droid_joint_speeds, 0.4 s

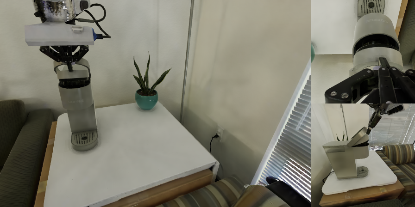R joints 25 6 -14 -121 35 142 -69, 616 164 350, 26 36 -90, -80 60 0, 0. Camera 317 -347 503, 76 46 -46, 54 -84 5

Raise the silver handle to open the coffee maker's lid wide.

[0.03, 0.05, 0.00, 0.25, -0.31, -0.26, 0.33, 1.00]
